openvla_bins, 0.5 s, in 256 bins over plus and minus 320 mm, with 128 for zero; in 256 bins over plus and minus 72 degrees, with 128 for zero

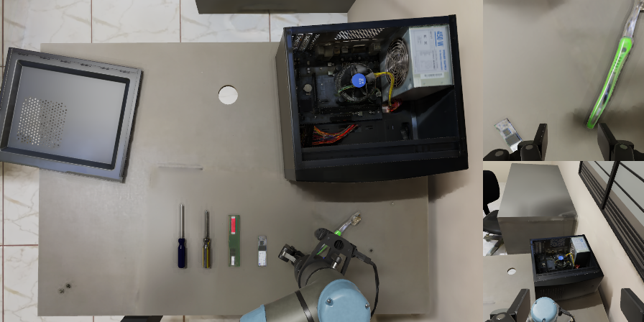R 171 313 160, 19 -78 59, 98 15 -11, 88. L 145 230 772, 0 3 100, 87 50 -2, 53. Camera 842, 0 -2 -100

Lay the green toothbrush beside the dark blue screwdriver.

128 128 128 128 128 128 255 145 127 132 128 129 154 152
